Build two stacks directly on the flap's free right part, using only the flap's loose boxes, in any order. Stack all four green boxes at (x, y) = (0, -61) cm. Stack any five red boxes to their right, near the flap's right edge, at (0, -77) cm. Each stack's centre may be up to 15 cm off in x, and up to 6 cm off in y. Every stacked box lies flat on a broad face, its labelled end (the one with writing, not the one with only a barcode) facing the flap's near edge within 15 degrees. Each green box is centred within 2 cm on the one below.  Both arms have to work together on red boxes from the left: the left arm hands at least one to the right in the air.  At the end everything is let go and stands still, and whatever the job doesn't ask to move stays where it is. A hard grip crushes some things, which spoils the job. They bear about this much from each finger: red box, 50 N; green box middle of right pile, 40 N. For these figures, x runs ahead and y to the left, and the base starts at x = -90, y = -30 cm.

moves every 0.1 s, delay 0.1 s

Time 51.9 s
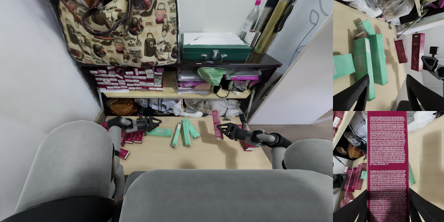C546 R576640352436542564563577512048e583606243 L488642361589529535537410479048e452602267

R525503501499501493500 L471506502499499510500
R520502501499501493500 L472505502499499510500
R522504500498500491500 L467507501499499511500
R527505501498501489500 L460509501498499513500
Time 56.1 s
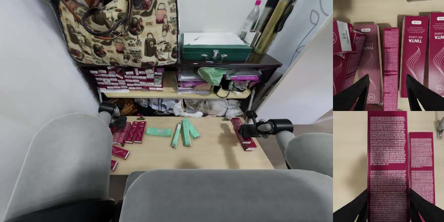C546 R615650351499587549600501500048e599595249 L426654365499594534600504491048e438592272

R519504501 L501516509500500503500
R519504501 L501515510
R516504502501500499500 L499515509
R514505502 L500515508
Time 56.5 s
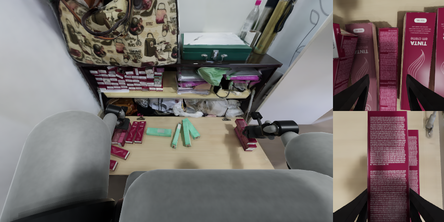C546 R624652351500587549600500500048e601593250 L426663368495595532599508491048e441591276

R510507501 L501514508
R509509500 L501512508
R504511501 L501510507
R502511501 L502509507
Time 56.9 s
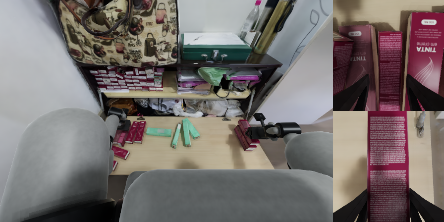C546 R628655351501587549600500499048e602592250 L426668369495595532599508492048e444591280

R500510501 L502508506
R499509501 L502508506
R497508502 L502506506
R497507502 L502505505
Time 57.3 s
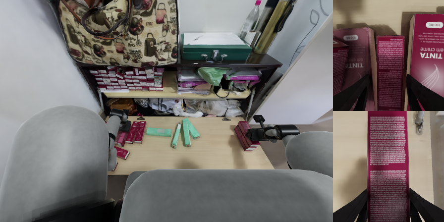C546 R629658350501587549600499500048e602592251 L426672371495595532599509492048e446589283

R497504502501500501523 L503502504501500500494
R497502502501500501523 L502501502500500500494
R496502501501500501515 L501500502501500500489
R496502500 L500501500500500499489
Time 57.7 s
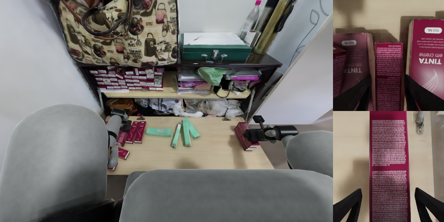C546 R629659351501587549600499500069e602592251 L426672372495594533599509491040e447589284

R497502500 L500501501500500499489
R498502500 L500500501501500500489
R498501500 L500501499500500500489
R498501500 L500500501500500500489
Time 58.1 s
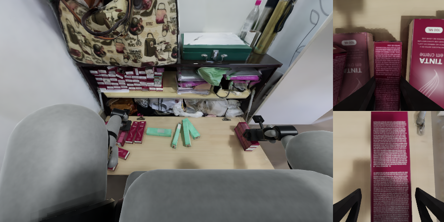C546 R629659351501587550600499500069e602592251 L426672372495594533599509491025e447589284

R499501500 L499500500500500500489
L499502499500500500494
L499500500500500500494
R500494497 L500490501500500500494
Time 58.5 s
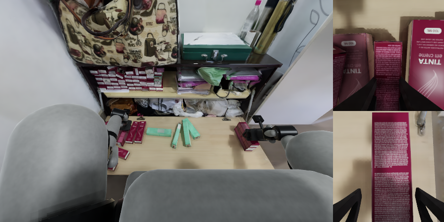C546 R629659351501587550600499500069e602592251 L426672372495594533599509491023e446589284

R500487494 L500480501500500500505
R497481490500500501500 L501467502
R494480487 L500459502501500500500
R486483489500500503500 L513467502501500497500
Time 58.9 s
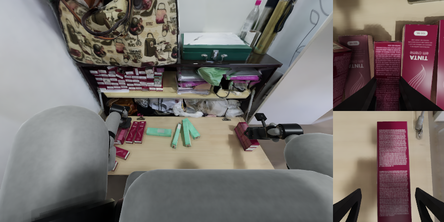C546 R627652350500586552600500499069e602593248 L428663373496594533599508491023e445589282

R477488492500499505500 L525480500501500495500
R474491493500500506500 L532486499501501494500
R482496494500500504500 L523493499501500496500
R479497496501501504500 L525494502501500495500
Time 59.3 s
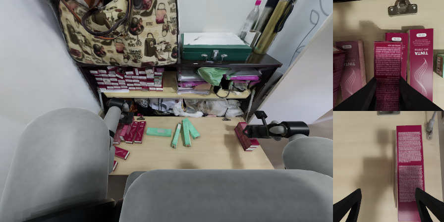C546 R620645348495585553600506501069e601594244 L437654373502594534599502490023e444591280

R470497497501501505500 L530494501501500493500e507506499
R461496499502500507500 L539493502502501492500
R475499499501500505500 L526496501501500495500
R475500498501500505500 L527497501501500495500
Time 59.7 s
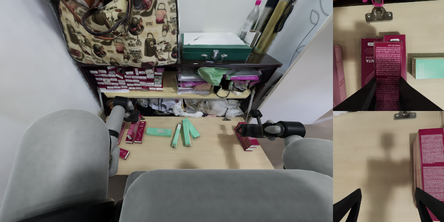C546 R607642348488582556599513501069e595599243 L450651374511593536599492489023e448593279

R469498498501500505500 L532495501502500494500
R460496499501500507500 L540493502502501492500
R473499499500500505500 L527496501501500494500
R474498499501500505500 L525496501501500495500
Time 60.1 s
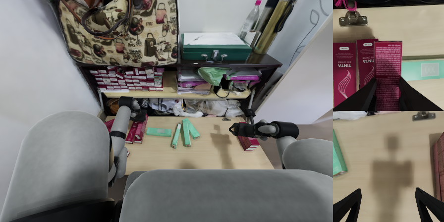C546 R596640348483580557598520501069e590602243 L461649374518591537598485488023e453596279

R469497499501500506500 L532495501501500494500e510504500
R460496499502500508500e485509497 L540493502502501492500e513505501
R473499498501500505500e493504497 L526496501501501495500
R476499499501500504500 L527495502502500494500
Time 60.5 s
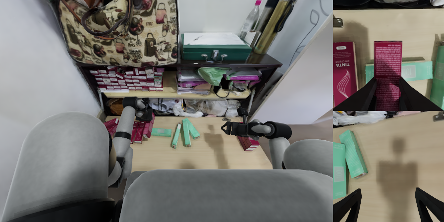C546 R583638348476577559596529502069e583606243 L474648375527588538596476488023e458598279

R470497500501501505500 L533495502502500493500
R460495500502500507500 L539493502502501492500
R473498499501500505500 L527494502501501495500
R478499498501500505500 L527494502502500495500
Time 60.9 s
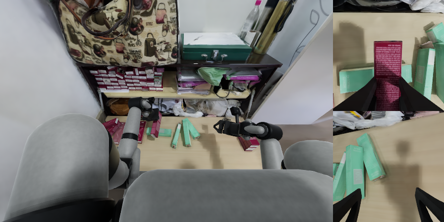C546 R572635349472574562594534502069e577608243 L484646375534585539594469487023e463599279

R476498498501500506500e489504497 L532494502502500493500
R469497499502499507500e486505497 L540493502502501491500e515503500
R480499499501500504500 L529495502501501494500
R489500499501501504500 L526496501501500495500
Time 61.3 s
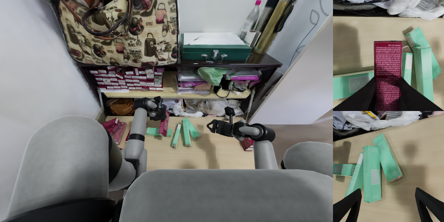C546 R562634349465570563591542504069e573610242 L497644375542581541590460485023e469601278

R494502499501501505500 L531495502502500494500
R492501499502500507500 L539492502502500492500
R493501499501500505500 L529495500501500494500
R495502499501500505500 L527495501501500494500
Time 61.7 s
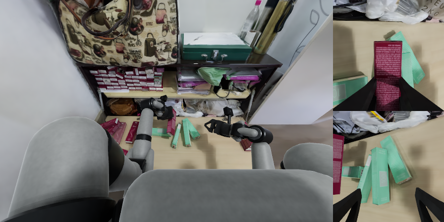C546 R559633349462566565588547505069e570611241 L509642376549576542587453483023e474601279

R494501499502500506500 L532495502501500494500
R494502498502500507500 L540494501501501492500
R496503498501500505500 L529494501501501494500
R496503498501500505500e505499495 L526495501501500494500
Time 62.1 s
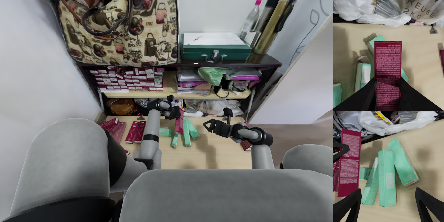C546 R557632349457561567584553506069e569611239 L522640376556571543582446482023e481601279

R496502499501500506500e505499495 L531494502502500493500
R497505497500500505500 L535494500501501493500
R498505498500500504500 L529494501501501494500
R497503498501500504500 L522494502501500495500
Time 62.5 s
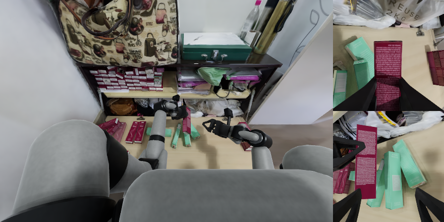C546 R555632350453556568580559507069e570611238 L532639377561566543578441481023e484600279

R498503498501500504500 L519495501501500495500
R498504498500500503500 L517496500501500496500
R499504498 L513497500501501496500
R499503498500500502500 L512497500501501497500
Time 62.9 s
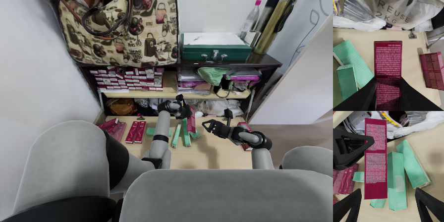C546 R555632350451553569578562508069e570611237 L538638377564562544575437480023e488600279

R498503498e507499497 L511497500501500497500e509500499
R499503498500500503500e507499497 L512496501501500497500e510499499
R501504498 L511496500500501497500
R498502499 L508497501501500497500
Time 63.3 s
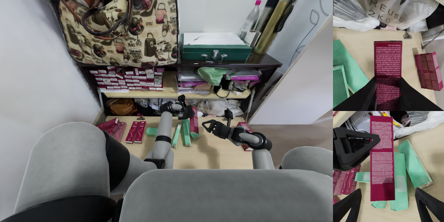C546 R554632349450551570577564508069e571610236 L542638377566560544573434480023e489600278

L506497501
L505497501
L504498500
L503498500
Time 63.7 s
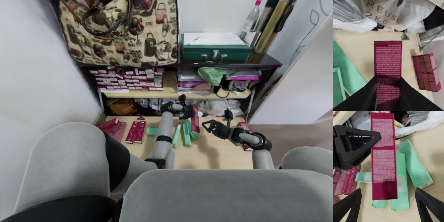C546 R554632349450551570576564508069e571610236 L543637377567559545572434480023e490600278

L503498500
L503498500
L502498501
hold
hold
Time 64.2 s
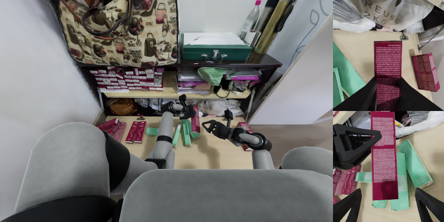C546 R554632349449551570576564508069e571610236 L543637377568558545571433479023e490600278

hold
R495504504501499501500
R490508508501498502500
R486510511501497501500
R487508515502498500500
R488505517503498500500
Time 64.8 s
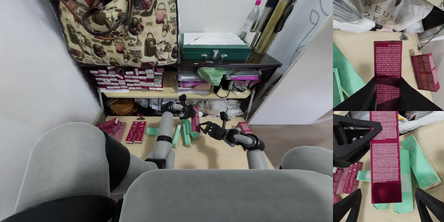C546 R549637351446550568574567510069e571610237 L543637377568558545571433479023e490600278

R491506517
R493506515
R493503515
R495502513
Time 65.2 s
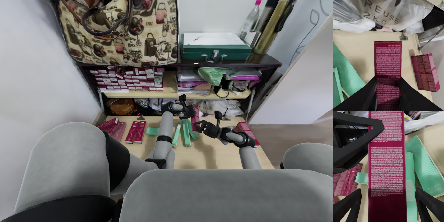C546 R545641356445549568574566512069e571610241 L544637377568558545571433479023e490600278

R495501512
R496500510
R496499509
R498497507501500500494
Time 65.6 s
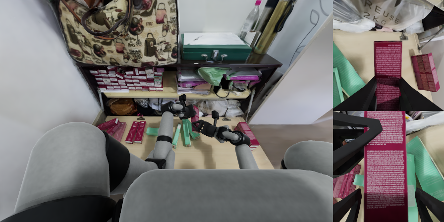C546 R543643359445549568574566512069e571610244 L544637377568558545571433479023e490600278

R500496505501500500494
R501496504501500500489
R501497504501500500489
R500497504501500500489
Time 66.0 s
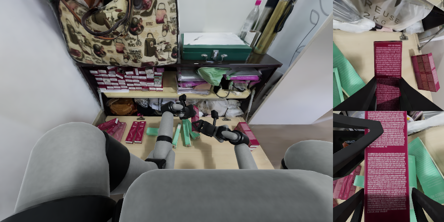C546 R543643359445549568574566512054e571610244 L544637377568558545571433479023e490600278

R500496504501500500489
R501497503501500500489
R500499502501500500489
R500498501500500500489
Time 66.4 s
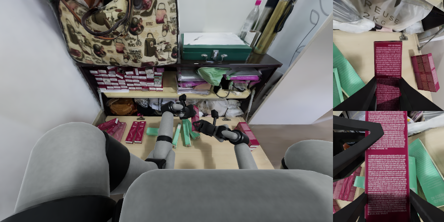C546 R543642360445549568574566512045e571610245 L544636377568558545571433479023e490600278

R500499501500500500494
R500500501500500500494
R500500501500500500494 L499501499499501501528
R500499501500500500505 L499501499499500501528
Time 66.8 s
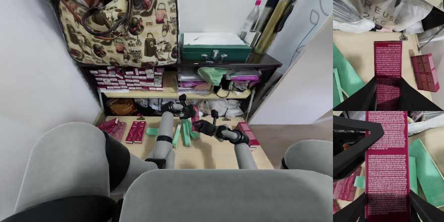C546 R543642360445549568574566512044e571610245 L544636377568558545571433479028e490600278

R507504501 L494496495500500500518
R514510499499500498500 L488490492
R527508497498500494500 L478490487499500504500
R536504495497500490500 L472495482498501507500
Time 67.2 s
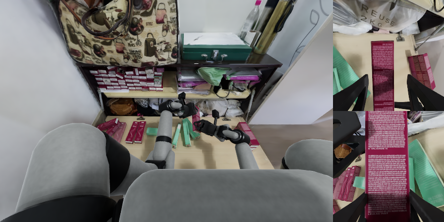C546 R546643360446550568574566511045e572610246 L541632376568557545571433478050e490601277

R530502495497500491500 L476498485498501506500
R528499495497500491500 L477512487498500508500
R532499493496500489500 L475525485498501511500
R541498494496501487500 L472533482497502514500
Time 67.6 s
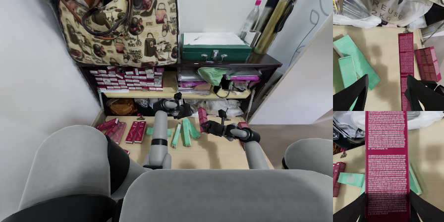C546 R558644358453559565582556509045e577608246 L533631371564564543576439478050e487603273

R526498496497500491500 L480524487498501511500
R525498495497500492500 L482520489498501510494
R532499493496500490500 L480522488498501512494
R541498493496501487500 L474529486497501514494
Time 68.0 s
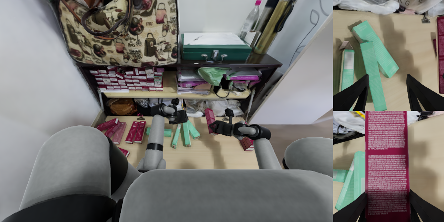C546 R570644356461568562589546506045e582606246 L525640366555573540583449478046e483605271

R527498496497500491500 L482521490498501510500
R525498495497500491500 L489513494498501510500
R533499493496500489500 L493507496498502512500e507499503
R542498493496501487500 L494507496498502513500e510498504
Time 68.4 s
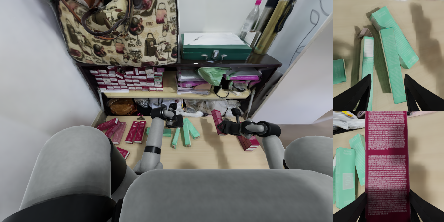C546 R583643354472576558594533503045e589603246 L518649362541584537591465478043e480606269

R529498496497500491500 L500502499499501507500
R527499495497500491500 L500502498498502508500
R532501492496500490500 L494504498498501511500
R536500492496501490500 L496502499499501511500
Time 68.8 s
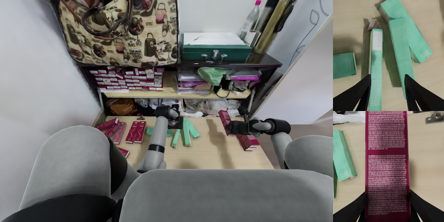C546 R595641352482581556598520502045e595599247 L517650361532589534594475477043e482605271

R529500494496500491500 L497502499499501509500
R522500495496500493500e516488501 L497502500499501508500
R519499496497500494500 L496502500499501507500e510498503
R517500497498500494500 L498501500499501506500e512498501
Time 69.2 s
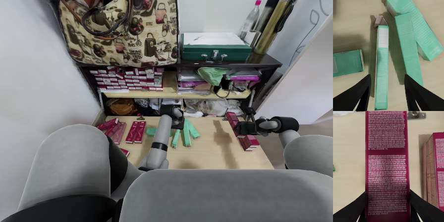C546 R604641350490585552599511501045e599595247 L516650361522592533596485476043e484604272

R513500498499500495500 L502500499499500503500
R511500498499501496500 L502501498499500503500
R511500498499501496500 L499503497498501503500
R512500498498501496500 L498503498499501503500
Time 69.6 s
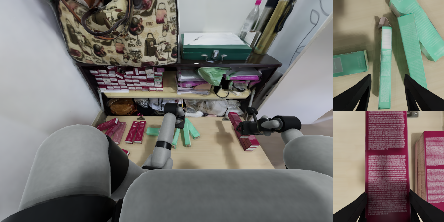C546 R607641350494586551600507501045e602593247 L516650361519593532596489475043e487603273

R513500498498500496500 L497502499499500504500
R512499498499500496500 L497501500500500504500
R507501498499500497500 L498501500500500503500
R504501498
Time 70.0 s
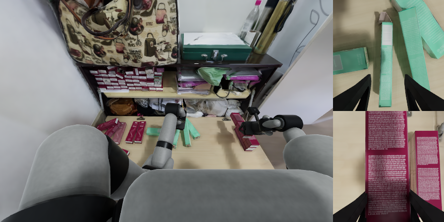C546 R611641349497587549600503501045e603592247 L516651360516594531596492475043e487603273

R503501498 L498500500
R503501499
R503502499
R503501499
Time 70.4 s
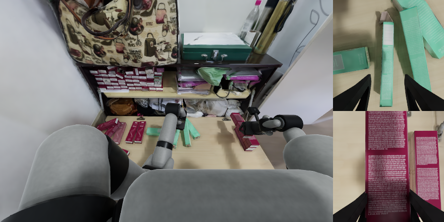C546 R611641349497587549600502501045e603592247 L516651360515594531597493475043e487603273

R503501499
R502502499
hold
hold
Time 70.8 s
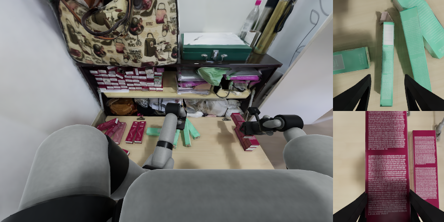C546 R611641349498587549600502501045e603592247 L516651360515594531597493475043e487603273

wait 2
R507504499 L501509502
R514506499 L502517505500502500500
R519507499 L502522506
R520506500 L502521507501502499500
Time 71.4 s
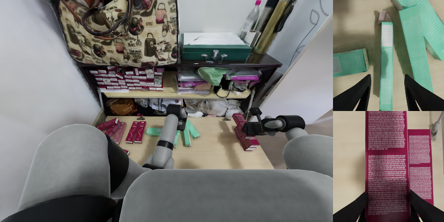C546 R616642349498587549600501501045e605590247 L517655362515594531596494473043e487602274

R520506500500501500500 L500523505
R517506499 L500523504500502500500
R514506500 L500520505
R513507500 L501518505e505498504
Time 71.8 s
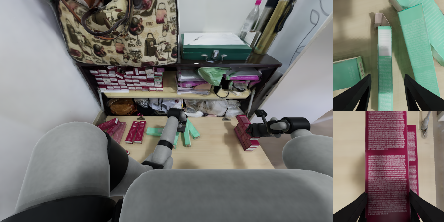C546 R623645348499587548600501500045e607588247 L518662363515594531596494471043e487601276

R511510500 L501516505e507498503
R507510500 L506514505
R504509501 L506513504
R503508502 L502512504
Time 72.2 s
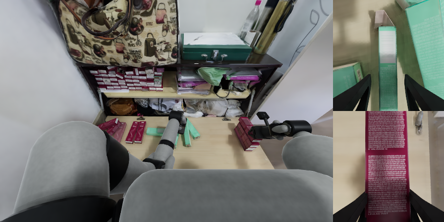C546 R628649348499588548600501499045e608586247 L518669365514594531596495471043e488600278

R500508502501500500500 L502509505
R499507502 L503509504
R499506503 L503507504
R499506502 L503506503
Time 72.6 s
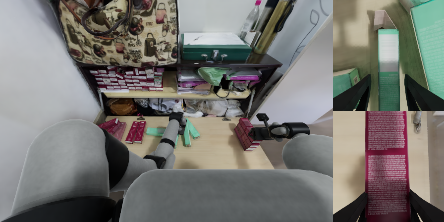C546 R629652347500588548600500499045e608586248 L518673366514594531596495471043e489599280

R498502503501500500526 L502503502500500498494
R498500504501500500526 L501502501500500498494
R498499503501500501516 L500502501500500499489
R498500502 L500502500500500499489
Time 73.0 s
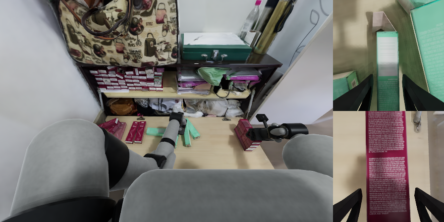C546 R629653348500588548600500500068e608587248 L519674367514594531596495471035e489598281

R498501501 L500502500500500499489
R498501501 L501502500500500498489
L500502500500500499489
L500501499500500499489
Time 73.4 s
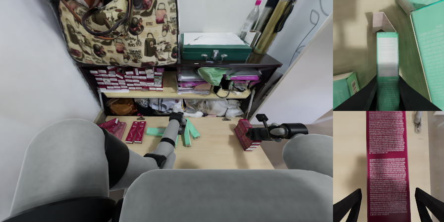C546 R629653348500587548600500499069e608587248 L519674367515594531595494471020e489598281

L500501500500500500490
L500500501500500500490
L500500500500500500494
L500501499500500500494
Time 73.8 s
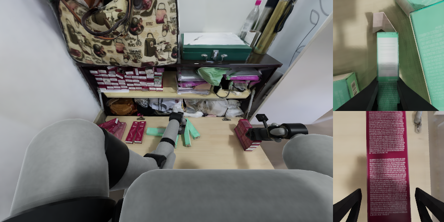C546 R629653348500587549600500499069e608587248 L519674367515594531595494471018e489598281

R499491497 L500493500500500500494
R499481493 L500483501500500500504
R491472490501499502500 L501473501
R481474485500499504500 L501468501
